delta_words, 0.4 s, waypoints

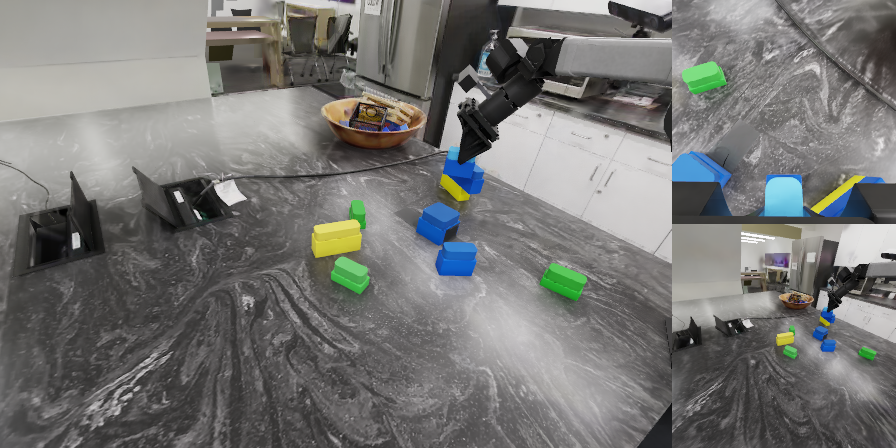R 303 319 734, -59 78 21, 31 -2 95, 28. Camera 454, 3 58 82, 100 -5 0

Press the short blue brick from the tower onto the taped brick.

R left 16 up 10 near 43 tipaway 2 ccw 24 tipleft 1 close 28
